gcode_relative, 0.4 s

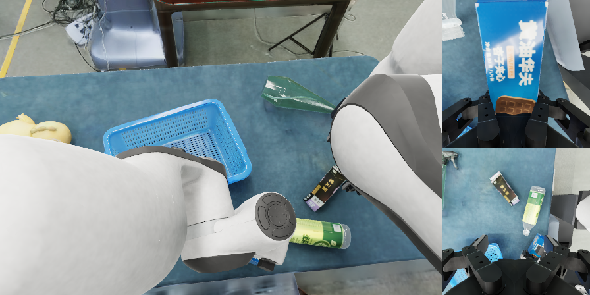R 331 -243 318, 1 1 -100, -100 0 -1, 85. L 262 -40 41, 7 19 -98, -90 44 2, 48. Camera 144 -11 766, 46 -5 -88, -10 -99 1

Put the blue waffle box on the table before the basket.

T2 G91 G1 X-0.8 Y1.0 Z-6.4 A-0.2 B-0.1 C-0.2 S8.3
